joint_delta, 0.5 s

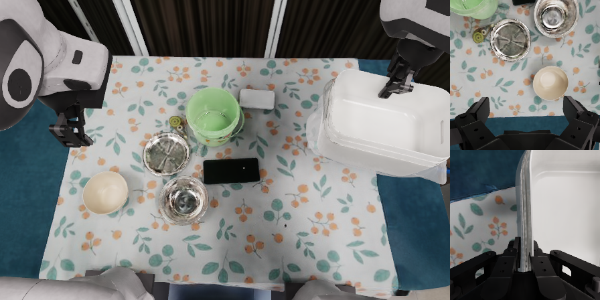R joints -6 -4 -6 -127 0 116 46, 471 -347 263, -12 3 -99, -97 21 13, 6. L joints 0 -41 1 -153 1 112 45, 332 256 318, 1 1 -100, -100 -1 -1, 85. Camera 87 -11 822, 37 2 -93, 6 -100 0

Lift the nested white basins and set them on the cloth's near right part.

R506339509318485534515494
